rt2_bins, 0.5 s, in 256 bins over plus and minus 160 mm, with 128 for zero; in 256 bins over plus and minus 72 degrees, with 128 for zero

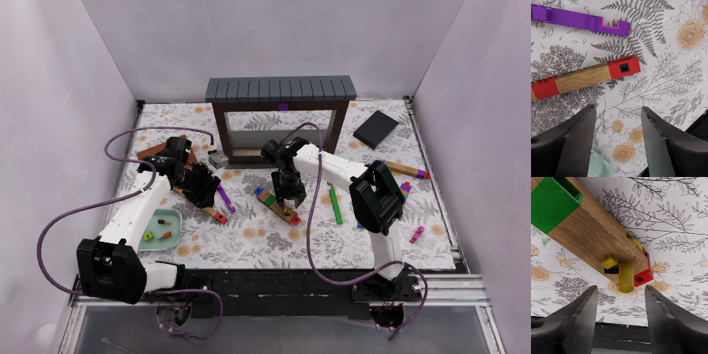R 249 -32 65, 3 3 -100, 16 -99 -3, 40. L 237 214 137, 24 -45 -86, -74 -66 14, 39. Camera -179 23 949, 51 2 -86, 0 -100 -2

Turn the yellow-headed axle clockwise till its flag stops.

0 128 128 128 128 128 128 145 128 128 128 128 128 128 147
